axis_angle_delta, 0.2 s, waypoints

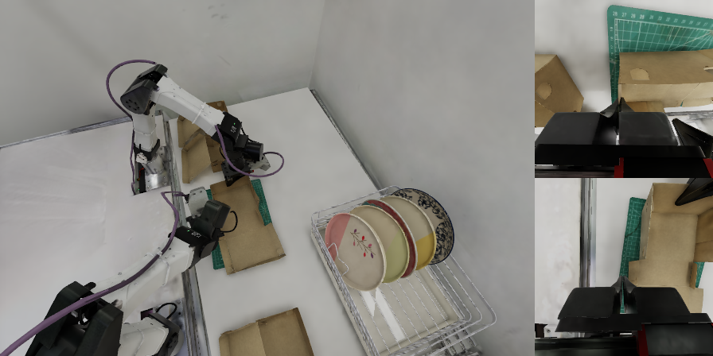R 161 -42 67, -6 66 -75, 100 7 -2, 2. L 268 119 50, 1 -6 -100, 4 -100 6, 2. Camera 253 -375 825, 16 51 -84, 95 -30 0

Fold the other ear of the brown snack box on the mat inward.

right position: 0.2 1.0 -2.4; rotation: 0.47 -0.56 -0.68 2.2; gripper: 0.2
left position: -0.1 0.2 -0.2; rotation: 0.59 0.60 0.54 1.1; gripper: 0.0
